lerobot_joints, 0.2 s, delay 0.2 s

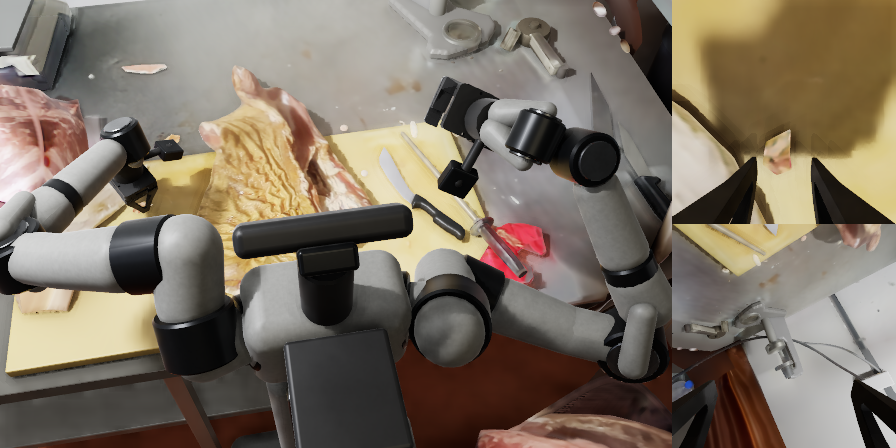R joints 40 73 125 -140 31 -38 -92, 278 -245 378, 78 1 -63, 29 88 38, 89. L joints -49 58 -51 -102 -2 59 -67, 457 307 48, 0 0 -100, -86 -51 0, 35. Camera -364 48 1040, 58 -9 -81, -16 -99 0
{"right_j1.pos": 40.0, "right_j2.pos": 72.7, "right_j3.pos": 124.9, "right_j4.pos": -139.9, "right_j5.pos": 31.1, "right_j6.pos": -38.2, "right_j7.pos": -91.8, "right_grip.pos": 99, "left_j1.pos": -49.3, "left_j2.pos": 58.4, "left_j3.pos": -51.4, "left_j4.pos": -102.4, "left_j5.pos": -1.8, "left_j6.pos": 58.7, "left_j7.pos": -67.5, "left_grip.pos": 39}

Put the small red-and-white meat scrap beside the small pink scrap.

{"right_j1.pos": 40.0, "right_j2.pos": 72.7, "right_j3.pos": 124.9, "right_j4.pos": -139.9, "right_j5.pos": 31.1, "right_j6.pos": -38.2, "right_j7.pos": -91.8, "right_grip.pos": 99, "left_j1.pos": -48.2, "left_j2.pos": 57.3, "left_j3.pos": -51.3, "left_j4.pos": -101.2, "left_j5.pos": -2.3, "left_j6.pos": 58.6, "left_j7.pos": -66.6, "left_grip.pos": 39}
